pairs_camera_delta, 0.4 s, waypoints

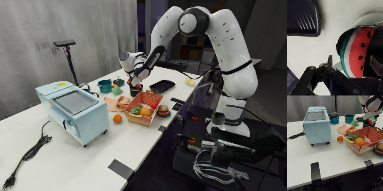R -49 -96 1135, 20 42 88, -77 63 -12, 75. Camera 598, 0 -85 -52

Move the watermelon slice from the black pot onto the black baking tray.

position x=-6 y=+1 z=+4 rotation rx=-0.4 ry=-1.3 rz=+1.2 grip=-1
